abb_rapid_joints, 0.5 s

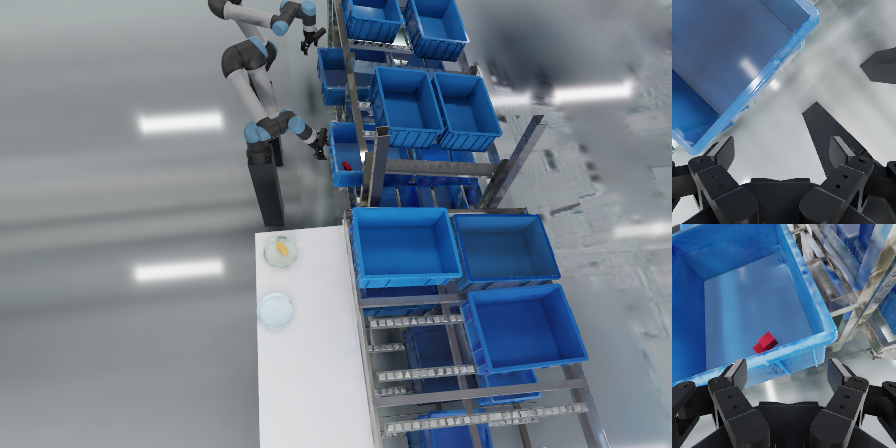R joints -239 -115 139 -129 -62 -39, 385 -419 233, 52 3 -85, -24 -95 -18, 72. L joints -203 -116 116 -90 -90 18, 333 261 302, 0 0 -100, -66 -75 -1, 85. Camera 318 -1898 2244, 4 46 -89, 100 -7 0
T_ROB_R: MoveAbsJ [-239.5,-115.2,138.7,-129.5,-62.0,-38.7], vmax, fine, tool0;
T_ROB_R: g_MoveTo 72.2;
T_ROB_L: MoveAbsJ [-203.3,-116.4,116.2,-89.9,-89.5,18.1], vmax, fine, tool0;
T_ROB_L: g_MoveTo 84.9;

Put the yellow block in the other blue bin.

T_ROB_R: MoveAbsJ [-254.5,-107.1,126.4,-113.6,-71.6,-44.3], vmax, fine, tool0;
